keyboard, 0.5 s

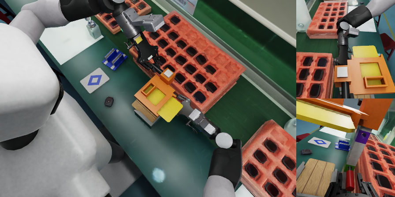R 108 695 250, -69 15 71, 66 -26 70, 32. L 27 548 322, 51 71 -49, -69 -1 -72, 18. Camera 851, 0 94 34, 100 0 0

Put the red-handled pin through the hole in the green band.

R> d29 s27 L> x18
